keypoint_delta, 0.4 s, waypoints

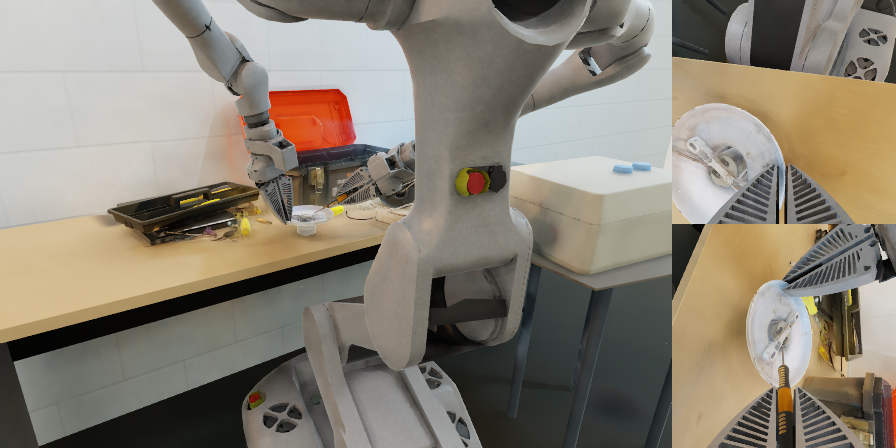R 16 316 1080, -74 56 38, -43 -82 37, 14. L -126 348 1016, 18 97 16, -73 24 -64, 6. Camera 406, 0 34 94, 100 0 0

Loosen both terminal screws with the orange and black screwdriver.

R494482505509512486523541486 L500500500504498504496501497
